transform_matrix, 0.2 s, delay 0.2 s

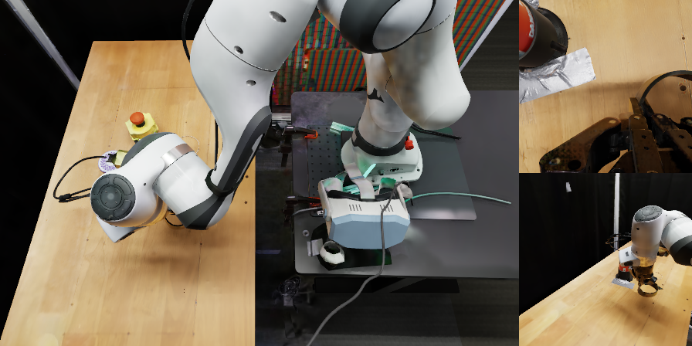R 523 211 94, 9 -30 -95, -99 6 -12, 4. Camera 266 491 865, 3 -45 -89, -100 -6 0
matrix: -0.096 -0.991 0.091 0.523 -0.951 0.064 -0.302 0.211 0.294 -0.116 -0.949 0.094; gripper: 0.004

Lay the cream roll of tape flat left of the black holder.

matrix: 0.160 -0.968 0.195 0.589 -0.945 -0.207 -0.252 0.242 0.284 -0.145 -0.948 0.086; gripper: 0.000
